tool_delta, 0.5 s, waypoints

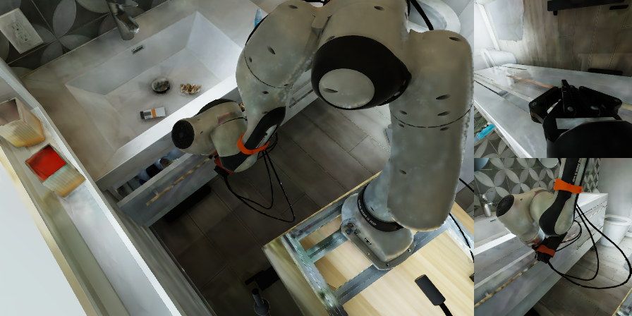R -9 904 504, 37 84 40, -68 53 -51, 0. Camera 789, 0 89 45, 100 0 0

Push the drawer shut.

R446504508496498501499
